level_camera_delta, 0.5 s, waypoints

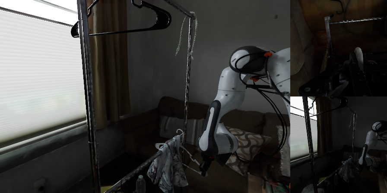R 351 615 741, -7 100 7, -73 0 -69, 6. Camera 861, 0 19 98, 100 0 0

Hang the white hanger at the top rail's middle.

R590389419473500473494
